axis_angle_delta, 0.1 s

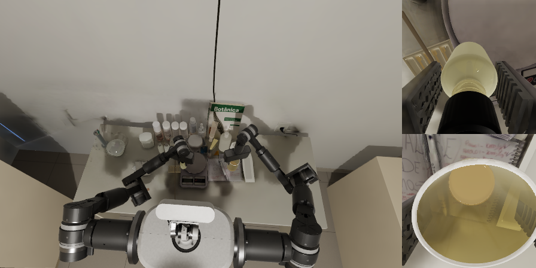R 490 -221 125, 1 1 -100, 32 -95 0, 66. L 467 89 103, -2 -3 -100, -26 -96 3, 40. Camera -87 -42 1415, 50 2 -86, 7 -100 1

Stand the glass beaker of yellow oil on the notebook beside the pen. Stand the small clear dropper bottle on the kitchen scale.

right position: 0.0 0.0 0.0; rotation: 0.58 -0.79 0.18 0.1; gripper: 5.5
left position: 2.1 -5.0 0.2; rotation: 0.69 -0.61 -0.40 0.5; gripper: 2.8
